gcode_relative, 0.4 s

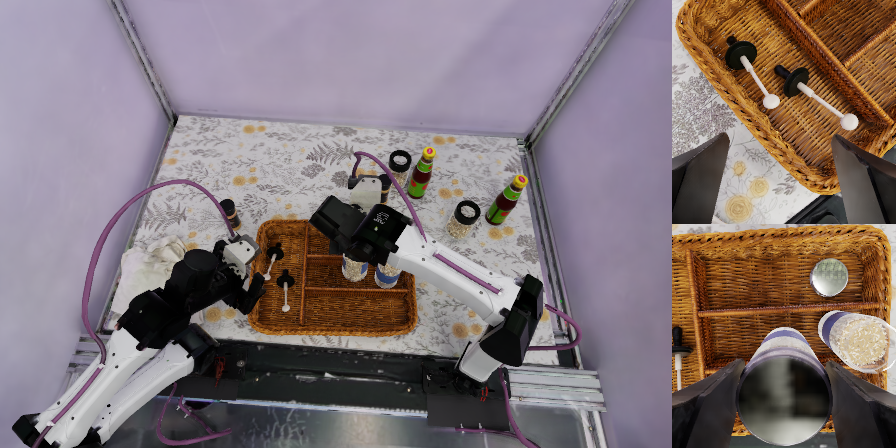R 235 -33 217, 64 -1 -77, 0 -100 1, 59. L 156 195 160, 65 -50 -58, -61 -79 0, 76. Camera -156 2 990, 49 2 -87, 6 -100 2

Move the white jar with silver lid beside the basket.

T1 G91 G1 X0.2 Y0.6 Z-15.8 A0.0 B0.0 C0.0 S18.2
T2 G91 G1 X0.0 Y0.0 Z0.0 A0.0 B0.0 C0.0 S76.3
